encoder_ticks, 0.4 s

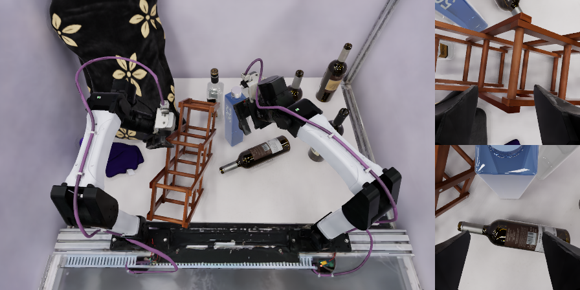R joints 33 89 87 -42 0 1, 340 -75 257, 60 41 -69, 55 -84 -2, 84. L joints -3 85 88 -82 53 91, 272 176 270, 8 -80 -59, -97 7 -22, 59. Camera -160 12 968, 49 3 -87, 1 -100 -3
2425,3055,3036,1571,2048,2061,84,2013,3011,3049,1117,2648,3088,59

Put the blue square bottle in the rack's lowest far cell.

2428,3052,3044,1633,2070,2065,84,2012,3040,3062,1077,2650,3118,59
